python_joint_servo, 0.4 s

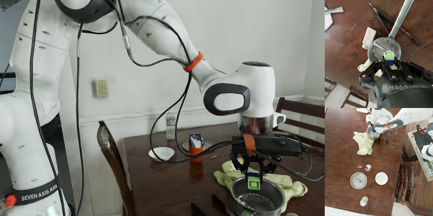R joints -43 25 -1 -114 12 143 -78, 464 -428 140, 12 2 -99, -44 90 -4, 32. Camera -102 -626 493, 69 69 -22, 70 -71 -5
arm.servo_j([-0.749, 0.441, -0.019, -1.983, 0.216, 2.496, -1.370])
arm.gripper.move(0.032)

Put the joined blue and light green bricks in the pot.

arm.servo_j([-0.784, 0.492, 0.006, -1.911, 0.255, 2.467, -1.435])
arm.gripper.move(0.000)
